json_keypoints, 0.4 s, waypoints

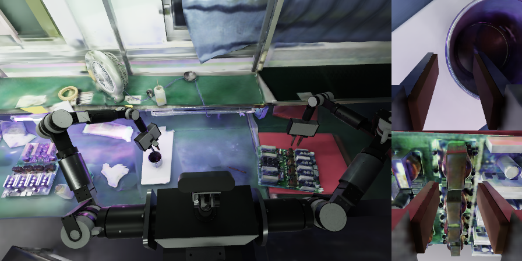R 438 -560 137, -28 5 -96, -16 -99 0, 27. L 447 252 100, -19 -24 -95, -79 61 0, 24. Camera -179 34 1245, 55 -1 -83, -4 -100 -1
{"right": {"points": [471.1, -565.3, 252.3, 441.4, -536.6, 137.2, 433.7, -583.0, 137.2]}, "left": {"points": [470.0, 281.3, 214.4, 429.4, 265.9, 100.4, 464.4, 238.6, 100.2]}}

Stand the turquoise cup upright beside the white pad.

{"right": {"points": [471.0, -565.4, 252.3, 441.3, -537.3, 137.2, 433.8, -582.4, 137.2]}, "left": {"points": [475.9, 287.9, 241.3, 416.4, 287.1, 127.0, 490.3, 229.3, 127.4]}}
